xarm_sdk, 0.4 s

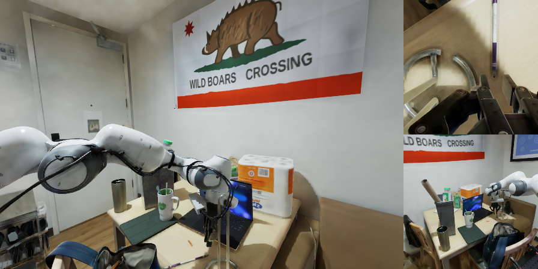R 674 -232 73, -23 7 -97, 52 85 -6, 24. Camera 211 -619 582, 75 66 -12, 66 -75 -2
arm.set_servo_cartesian([673.8, -232.1, 73.4, -176.4, -13.2, 147.9])
arm.set_gripper_position(232)

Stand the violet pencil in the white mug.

arm.set_servo_cartesian([676.6, -235.3, 60.9, -175.9, -12.2, 149.2])
arm.set_gripper_position(228)
